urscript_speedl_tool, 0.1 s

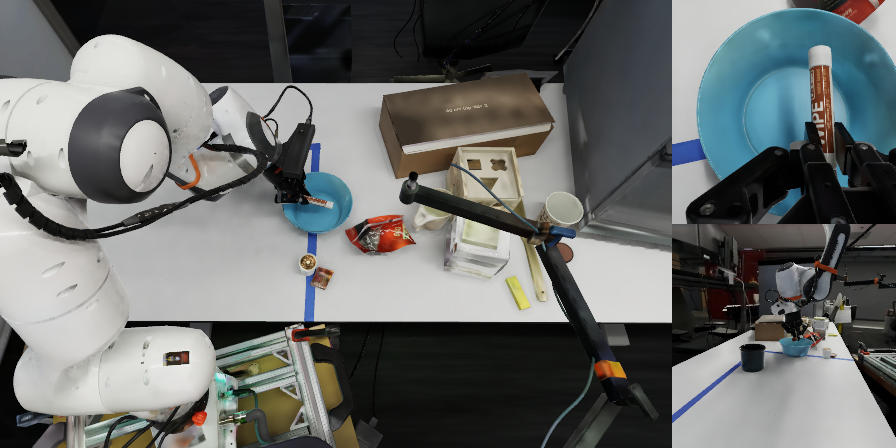R -78 917 537, 44 89 -11, -23 -1 -97, 17. Camera 1012, 0 89 45, 100 0 0

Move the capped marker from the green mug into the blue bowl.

speedl(in_tool([-0.058, 0.000, 0.107, 0.00, 0.00, 0.00]), a=5)
rq_move(254)
